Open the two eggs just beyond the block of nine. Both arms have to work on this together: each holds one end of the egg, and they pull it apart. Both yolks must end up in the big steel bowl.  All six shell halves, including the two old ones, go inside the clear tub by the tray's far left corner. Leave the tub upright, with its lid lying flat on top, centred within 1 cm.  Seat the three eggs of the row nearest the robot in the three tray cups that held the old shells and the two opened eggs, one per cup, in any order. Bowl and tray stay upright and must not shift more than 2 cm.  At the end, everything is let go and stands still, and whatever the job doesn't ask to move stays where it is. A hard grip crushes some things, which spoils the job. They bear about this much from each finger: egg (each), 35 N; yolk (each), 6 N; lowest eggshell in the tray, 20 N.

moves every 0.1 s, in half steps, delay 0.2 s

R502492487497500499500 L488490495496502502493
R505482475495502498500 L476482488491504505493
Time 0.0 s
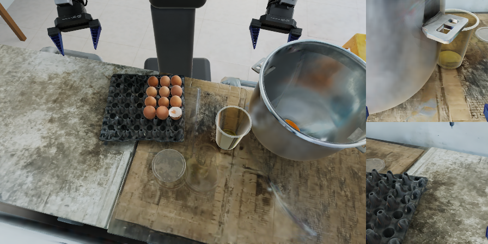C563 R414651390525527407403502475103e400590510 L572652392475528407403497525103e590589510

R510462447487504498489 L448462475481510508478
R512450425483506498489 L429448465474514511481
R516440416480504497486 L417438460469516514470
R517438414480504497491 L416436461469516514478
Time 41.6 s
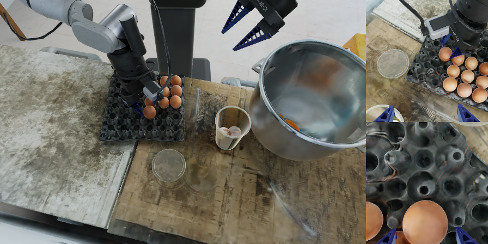C563 R472676350524594475429500430052e402596397 L525605356429565471462500593057e611578424

R500508500502500499478
R500504500502500499478
R500500500500500500488
R500500500500500500493
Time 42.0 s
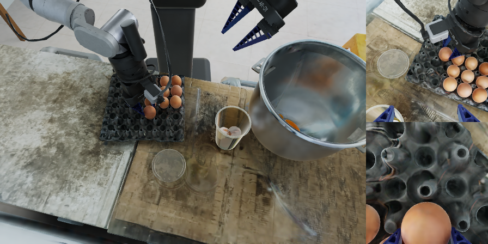C563 R472679350524594476429500430040e403597397 L525605356429565471462500593057e611578424

R500500500500500500493
R500500500500500500493
R500494500
R500488500
R502462499
R504440498
R511428492502504492490
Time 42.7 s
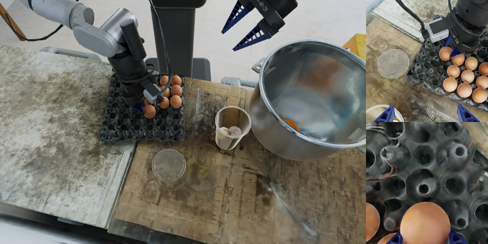C563 R471678350524594476428501430038e402596397 L525605356429565471462500593057e611578424

R516426492507506487490
R520430482510510481504
R527436479514512475500
R527440479514514472490
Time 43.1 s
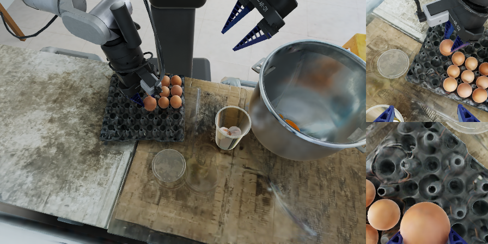C563 R474664350530593480427509433038e401591396 L525605356429565471462500593057e611578424

R527440479514514472490
R527442479514514472504
R527444479514514472500
R528444480515514474500
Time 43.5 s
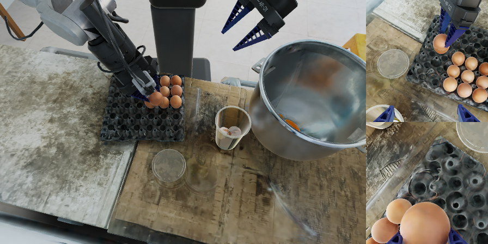C563 R480651347547587487425531442038e401589396 L525605356429565471462500593057e611578424

R528444480515514474500
R527444483515512474490
R525446482515512474504
R518462486510510481500
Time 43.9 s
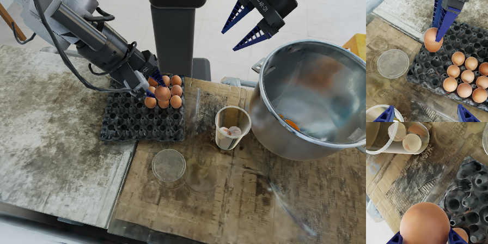C563 R486640343562578491428552454038e402589395 L525605356429565471462500593057e611578424

R511476492505506488490
R507488496503504494490
R504494498502502499504
hold
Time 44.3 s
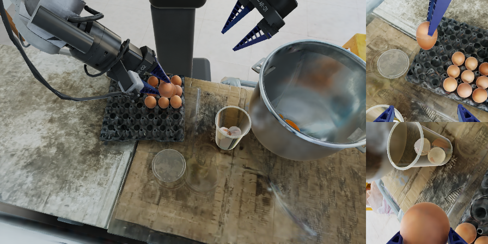C563 R489633341571570492433564462038e403590395 L525605356429565471462500593057e611578424

hold
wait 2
L495508491501498502500e497508495
L478532471502496504500e488526477
L454562452503494505500e474546455
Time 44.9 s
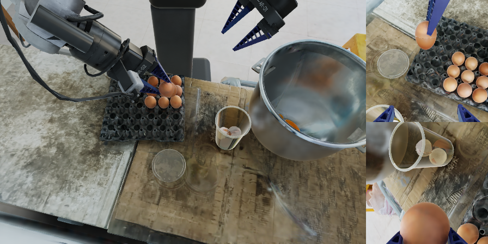C563 R490632341571570492433564463038e403590395 L525605355429564471462500592057e610580422

L427586444505494504500e458560439
L403600450e442564429
L386600466502502499500e431560430
L386592482500506496500e428548438
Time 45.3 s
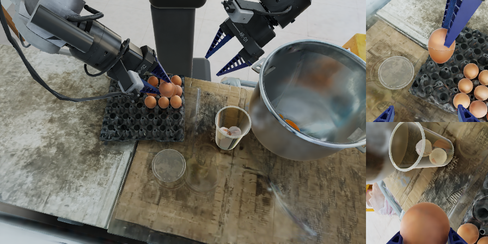C563 R490632341571570492433564463038e403590395 L514619345429563469458498591057e604588414

L401572494497508495500e436534453
L436544500498506496500e460520472
L476518502e485506490
L497504499
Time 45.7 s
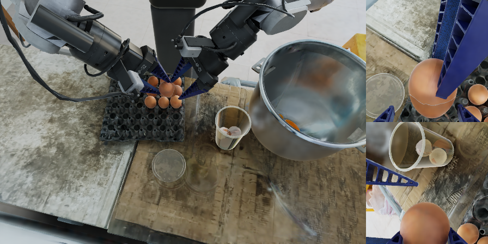C563 R490632341571570492433564463038e403590395 L491636341429564471462500593057e591598402

hold
hold
hold
L502500499500498500471
L500500500500500500471
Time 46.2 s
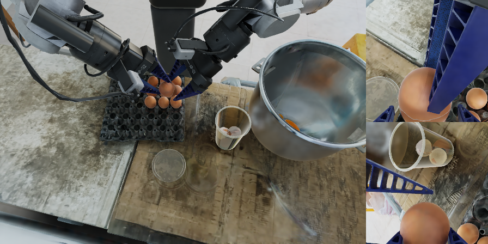C563 R490632341571570492433564463038e403590395 L490637341429564471462500593057e590598401

L499500503500502500483
L500500500500500500492
R497498499 L500500500500500500492
R496496497 L501502502500500500492
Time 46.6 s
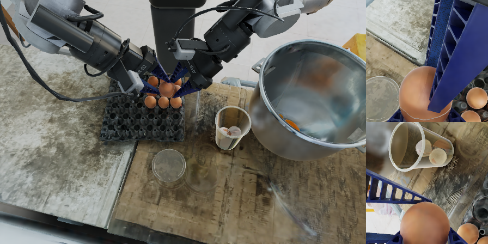C563 R490632341571570492433564463038e403590395 L491637341429564471462500593037e590598401

R494492497 L503504501
R491488496 L505506502
R486482494 L508510502
R484478491 L508510502
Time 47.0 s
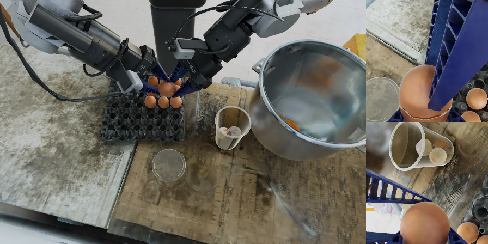C563 R489632341571570493433564463038e403589395 L491637341429564471462500593037e590598402

R484478491 L513496507
R484478491 L522484511
R477466487 L543462518
R471454484497500499500 L561448524
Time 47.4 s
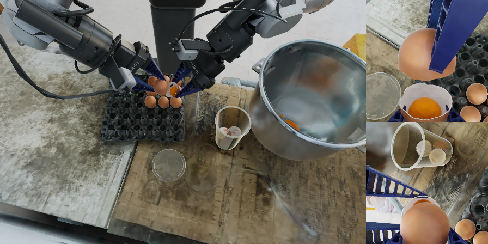C563 R486628340571570493433564463038e403587395 L493637342429565471462500592037e592597403

R484446483489498506500 L570442517
R502446487482496512500 L573444513497498499490
R525446496474492516500 L576446502498496496490
R534450500473492517500 L576450498
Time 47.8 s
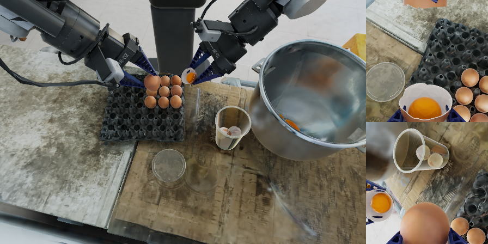C563 R483617337568573489431558458038e404581394 L508625346430564470461500592037e601590411

R540448499471490518500 L578450492498496496490
R540448499469490519500 L582450492498494496490
R541448501471490518500 L580448493496496497490
R541450501472490520500 L581450491
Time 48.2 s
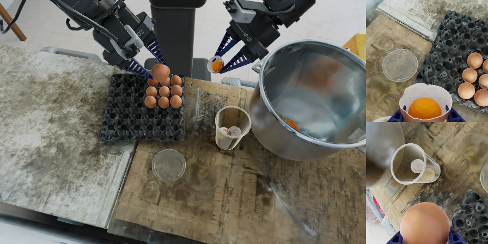C563 R489608336560577478427541445038e407573392 L522615346432566469461502592037e607583417

R539450502472492520500 L581452491498496496490
R539448502469490519500 L581450491498494496490
R540450499470490521500 L580448493
R541450501472492520500 L580450493498496496490
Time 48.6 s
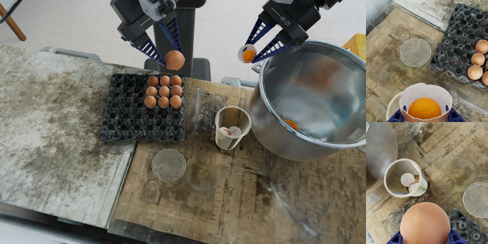C563 R497596335549579463427514433038e415563390 L540604345434567466459505591037e611576423

R541448501471492518500 L581448491498494496490
R538448500471490518500 L578444492
R538452500474490519500 L576446493497496499490
R536454499474492519500 L573448493496496497490
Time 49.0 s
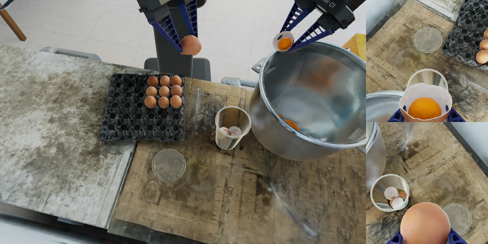C563 R505587335542577451430493429038e423556390 L555595344436569465457506590037e611571425

R524466498480496513500 L553460492
R516478500487496509500 L533474494
R506490499495498503500 L514490497
R502496499e507508496 L504496498
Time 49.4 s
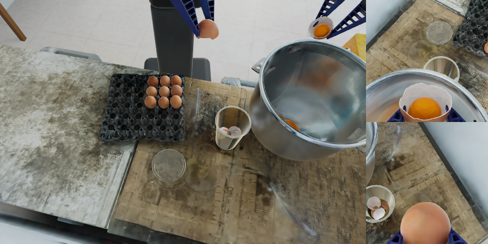C563 R511579335535572440436472429038e431550390 L568586343438569463456509589037e610568424

Re504510495
hold
hold
hold
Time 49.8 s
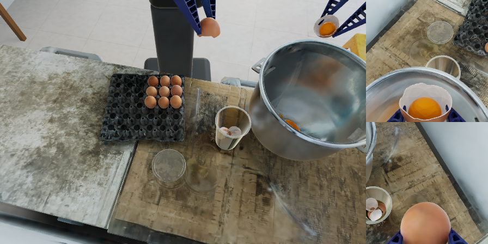C563 R511578335536572440436472429038e432550390 L569585343438569462456509589037e610568424

L502524490504496498490e501506497
L510588468510490493490e500524491
L519672451517484489490e499550485
L523742458523482483490e499574485
L524780485525486480490e497586490
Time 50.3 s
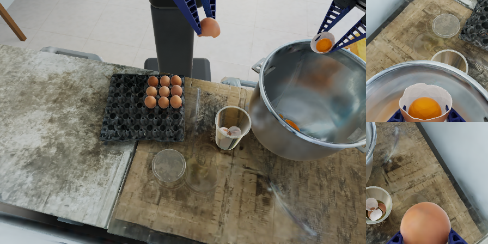C563 R511578335536572440436472429038e432550390 L571597338442572462451507587037e610572422

L517786518523492479490e496588500
L509760547519496481490e497582511
L498702560516500487490e497568515
L495622546508502494490e498542513
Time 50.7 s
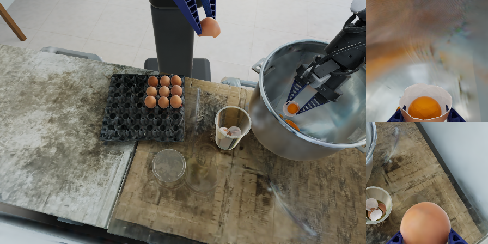C563 R511578335536572440436472429038e432550390 L576659336459586469444503583037e609589421

L497548520e499516507
L498510505
hold
hold
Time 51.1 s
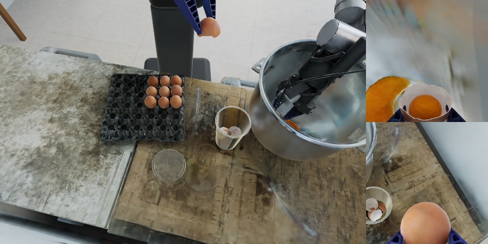C563 R511578335536572440436472429038e432550390 L575674342462588473444501583037e609596423

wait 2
L503506505504502495490e497500495
L512522518510510485490e492496484
L522538529514518472490e489492474
L541544539519524458490e483488468
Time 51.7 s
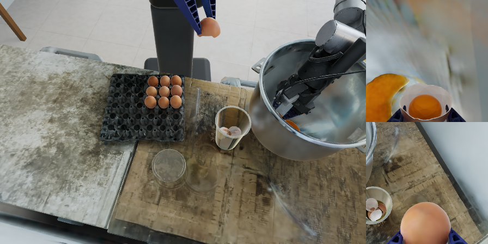C563 R511578335536572440436472429038e432550390 L576676343464590476446501584037e608595422

L557536540519526451490e480484463
L569520531518526449490e479480461
L573504522517524452490e478480464
L566494510512518459490e482482471
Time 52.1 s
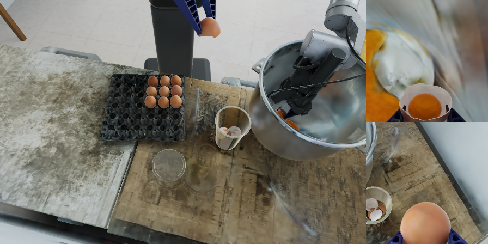C563 R511578335536572440436472429038e432550390 L587684352492599493462504592037e605593416

L544490501506510474490e489488483
L516494500502502490490e496496493
L504498498
hold
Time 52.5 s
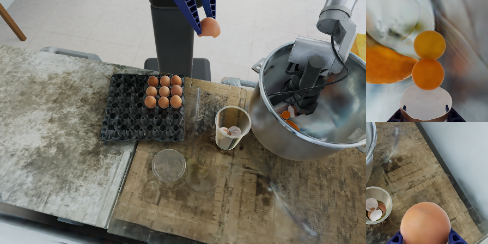C563 R511578335536572440436472429038e432550390 L598684354516599500473504596037e602590411

hold
hold
hold
R510518493503502501500e512508496
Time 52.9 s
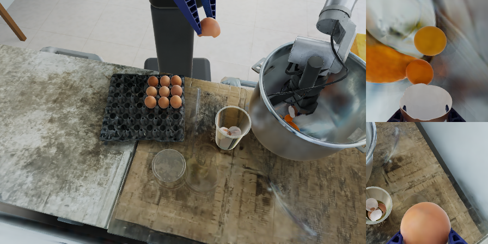C563 R511578335536572440436472429038e434552389 L598684354516599500473505596037e602590411

R530568475512508496500e530532484
R552638457524518489500e549566474
R562700451532524487500e567596473
R567742464533528489500e576618482
R560762486530530493500e581628495
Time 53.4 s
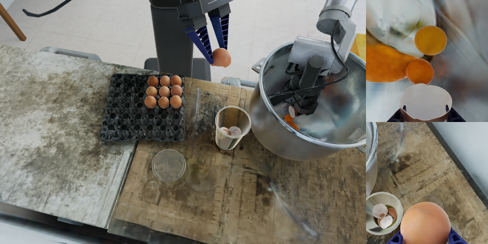C563 R522603327535577447428486432038e442564387 L598684354516599500473505596037e602590411

R555754514527524495500e577624513
R543722534521520498500e567608523
R530670539515516499500e553582526
R517602527509510500500e531548520
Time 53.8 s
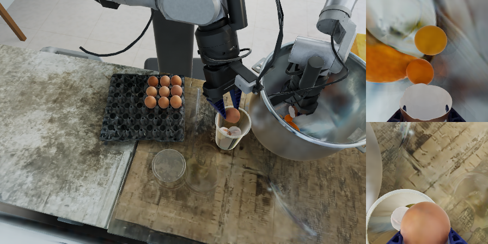C563 R534648328531584455417501444038e456584386 L598684354516599500473505596037e602590411

R502540508e512518510
R497508499
R496500497
hold
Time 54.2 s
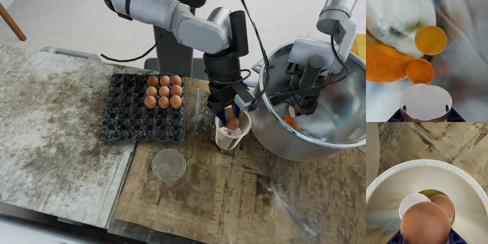C563 R538667333529586458414504449038e462594390 L598684354516599500473505596037e602590411

hold
hold
R499500498500500500514
hold
R499500498500500500496
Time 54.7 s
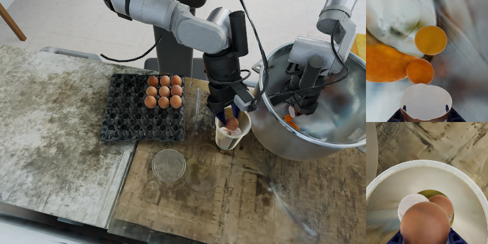C563 R538667333529586458414504449040e462594390 L598684354516599500473505596037e602590411

R499500498500500500491
hold
hold
hold
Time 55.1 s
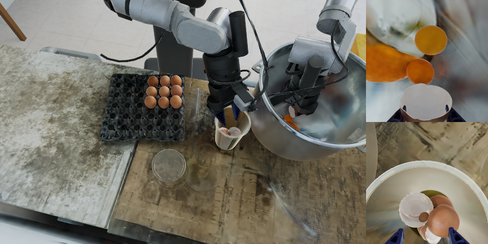C563 R538667333529586458414504449040e462594390 L598684354516599500473505596037e602590411

hold
R498490496 L497484495496500502490
R494480494498498501500 L495470491496498505490
R491458487496496500500 L486438482490494512490
R490442485496494500500 L482414475487494514490
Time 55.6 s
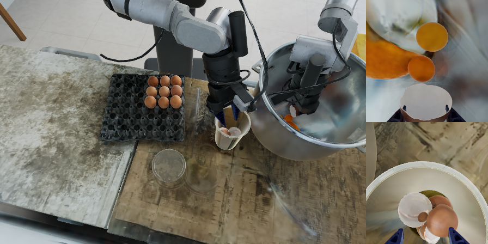C563 R536665331529586458414503449040e461593389 L598681353515599498472506596037e603587412

R480432488496496500500 L483400468483492516490
R470430495497496499500 L478398471484492517490
R448432509e428456480 L480396472483492516490
R433434518e409458483 L478398471483492516490
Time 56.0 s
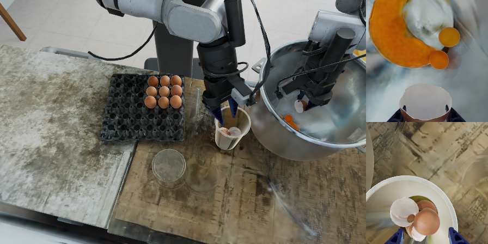C563 R532654329530585457416502446040e455588387 L595664348505599490466511593037e606580415

R422438524499496498500 L466406475484494513490
R425438529 L454410477485496510490
R420440529 L433418486483500507490
R425440529501498497500 L422424490484502504490
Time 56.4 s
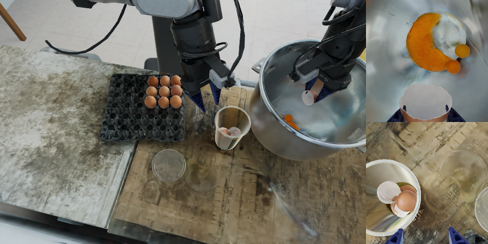C563 R517641332531585457416503446040e438580384 L590644343496598478459518590037e608573419

R421440526 L414428492483506502490
R420440525502498499500 L413428490483504502490
R423440525 L415428489485502501490
R422438524501498497500 L415428484487502500490
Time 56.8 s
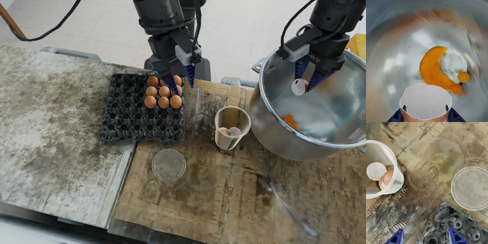C563 R500628337532585458416505445040e419574387 L575628340493594467458527587037e607568419

R420440525501498497505 L419432468490500498490
R419440523499498498505 L425434454494496497490
R422440524 L430436445495492496490
R422440524501500497500 L432436441497492495490
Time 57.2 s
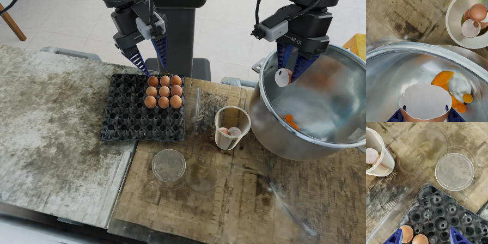C563 R483615342534585459417507444043e404568394 L558613335494591459458535584037e600565410

R425444522 L437440441497490495490
R426446519 L440442444497490495490e405452458
R447462515 L457458462498492496490e429456477
R465474507 L474468473498494496490
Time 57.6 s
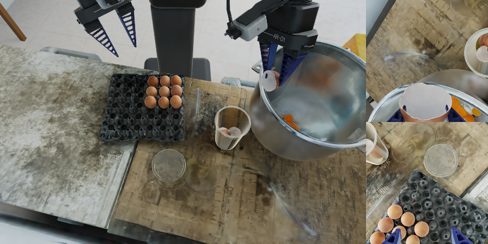C563 R466603347536585460418508444045e393563404 L544601323500590457454539580037e583561397

R484490504 L489490488
R494496501 L495498498
hold
hold
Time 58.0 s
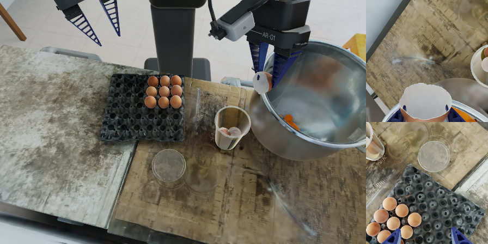C563 R460598348536584460417508444045e389561408 L539595318503590456452540578037e573556394

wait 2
L499518498e501510497
L500564496507500501490e502532490
L496626497515500499490e501562481
L496674505520498499490e499588478
L492704523523498501490e502606483
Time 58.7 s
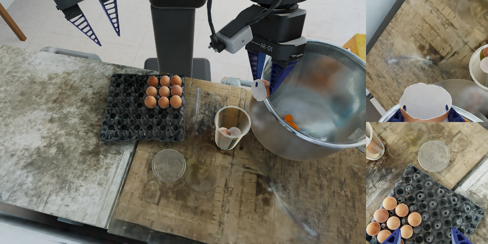C563 R460598349535584460417508444045e389561408 L540608317504591460452537579037e573563392

L492716540524498503490e505614493
L487710557525498505490e505614502
L487682564523500506490e503602510
L486640559516500505490e503580514
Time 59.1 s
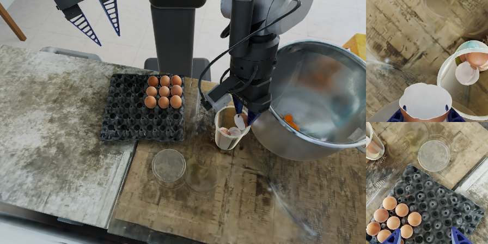C563 R460598349535584460417508444045e389561408 L539650324504597475450523583037e574582390

L489584540509498504490e504548512
L492534518e500520504
L496506505
L495502503
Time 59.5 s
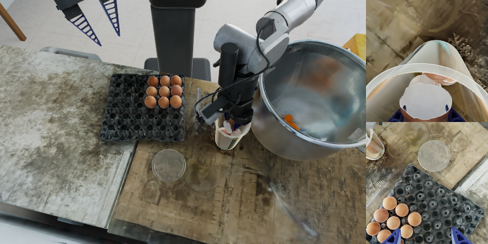C563 R460598349535584460417508444045e389561408 L537669332502598483449516584037e575595392

L496502502
hold
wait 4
L500500500500500500514
hold
